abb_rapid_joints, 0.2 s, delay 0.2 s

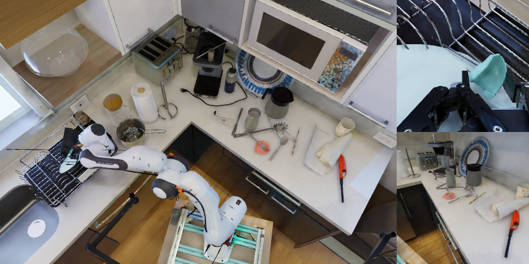R joints 65 55 22 -55 6 145 139, 910 -162 136, 65 18 -74, 30 -95 3, 47. Camera 56 276 1502, 13 -48 -87, -97 -25 0
MoveAbsJ [64.8,54.9,21.9,-54.9,6.0,144.6,139.2], vmax, fine, tool0;
g_MoveTo 47.5;

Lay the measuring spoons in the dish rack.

MoveAbsJ [65.3,56.2,21.7,-52.3,6.0,143.6,139.8], vmax, fine, tool0;
g_MoveTo 62.5;
